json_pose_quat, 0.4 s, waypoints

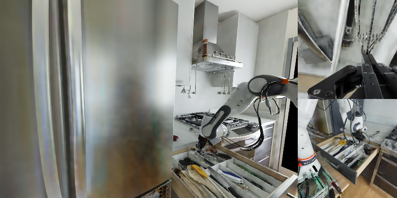R 633 -6 -80, 22 3 -98, -25 97 -2, 3. Camera -52 720 450, 93 -35 -9, -35 -94 2
{"arm": {"position": [0.633, -0.006, -0.080], "rotation": [0.110, -0.124, 0.986, 0.003], "gripper": 0.003}}

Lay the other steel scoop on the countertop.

{"arm": {"position": [0.616, -0.003, -0.065], "rotation": [0.101, -0.127, 0.987, 0.012], "gripper": 0.000}}
